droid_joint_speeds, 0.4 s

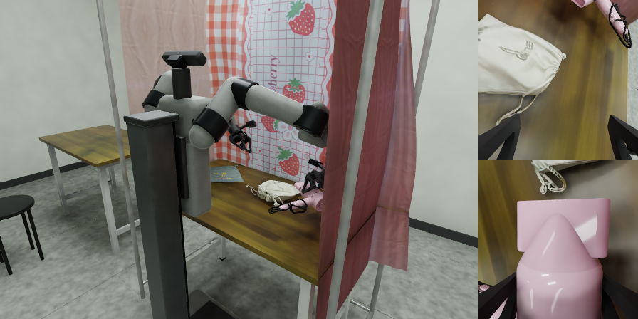R joints -42 73 -54 -93 31 22 -70, 364 -303 119, -17 56 -81, 83 -37 -43, 66. L joints -45 57 -48 -112 49 42 -53, 400 55 221, -15 -76 -64, -88 -19 44, 75. Camera -639 -755 651, 73 60 -34, 64 -77 0

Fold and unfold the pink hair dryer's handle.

[0.10, 0.21, 0.00, -0.14, 0.77, 0.03, 0.47, 0.73, 0.08, -0.09, 0.08, 0.10, 0.17, -0.03, 0.03, 0.15]
